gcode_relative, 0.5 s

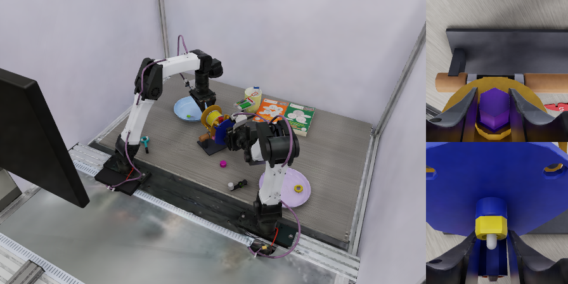R 279 -24 100, 48 84 -25, 87 -49 1, 23. L 361 119 131, 0 0 -100, 87 -49 0, 24. Camera -623 -412 1006, 65 33 -69, 45 -89 0

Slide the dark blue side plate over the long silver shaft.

T1 G91 G1 X2.3 Y3.6 Z-0.2 A0.0 B0.0 C0.0 S0.0
T2 G91 G1 X0.0 Y0.0 Z0.0 A0.0 B0.0 C0.0 S0.0
